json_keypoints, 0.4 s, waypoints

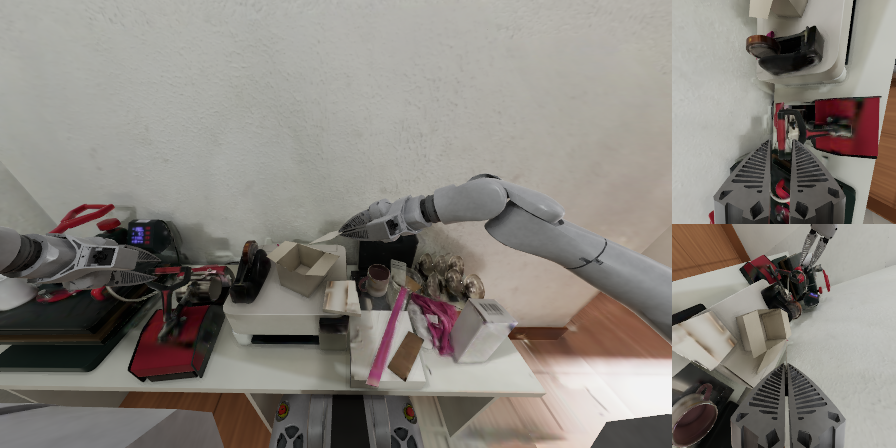R 366 12 366, 47 70 -55, 42 37 83, 1. L 268 527 313, 64 5 -77, -77 -5 -64, 36. Base. Camera -115 25 703, 84 2 -54, 1 -100 -1
{"right": {"points": [309.7, -71.9, 431.6, 361.3, 7.7, 357.3, 370.2, 15.5, 374.9]}, "left": {"points": [191.2, 520.6, 405.1, 246.2, 525.5, 295.0, 289.0, 528.5, 330.7]}, "base": [0.0, 0.0, 0.000]}

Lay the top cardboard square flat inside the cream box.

{"right": {"points": [310.5, -10.6, 447.8, 357.7, 47.6, 353.6, 368.5, 57.5, 367.2]}, "left": {"points": [189.9, 521.1, 404.2, 245.2, 524.8, 294.1, 288.4, 528.0, 330.4]}}
